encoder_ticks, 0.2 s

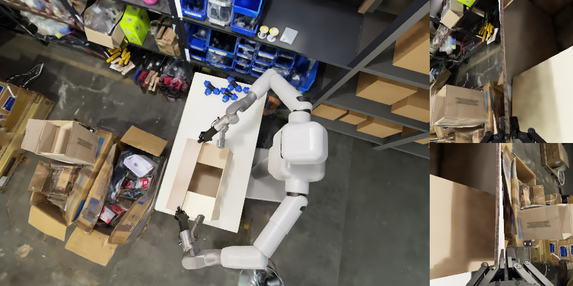R joints 42 51 -59 -114 -4 30 23, 496 -42 350, 66 55 -50, 64 -7 77, 3. L joints 87 122 -51 -50 -38 -64 -28, 548 345 346, 44 -78 -44, -64 7 -76, 3. Camera 369 239 1588, 3 -23 -97, -99 -14 0
2528,2629,1381,749,2005,2387,2309,3,3043,3437,1469,1482,1614,1316,1729,3

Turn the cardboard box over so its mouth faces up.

2525,2628,1376,752,1997,2392,2305,26,3050,3434,1467,1478,1630,1316,1746,26
